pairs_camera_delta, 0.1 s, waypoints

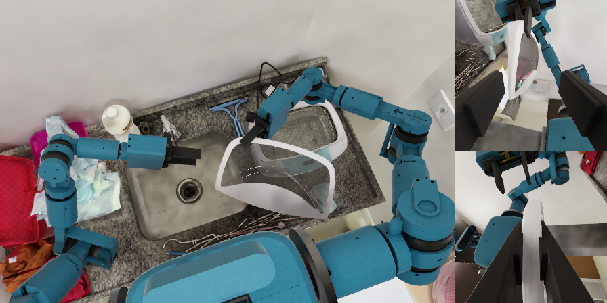R 47 -23 961, -67 66 -36, -2 46 89, 10. L -83 14 900, 97 9 23, 24 -27 -93, 52. Camera 1241, 0 -30 -95

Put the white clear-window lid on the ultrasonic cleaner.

R: position x=-4 y=+0 z=+2 rotation rx=-0.5 ry=+0.0 rz=-1.8 grip=-10 | L: position x=+9 y=+6 z=-2 rotation rx=-1.3 ry=+1.5 rz=+0.7 grip=-2
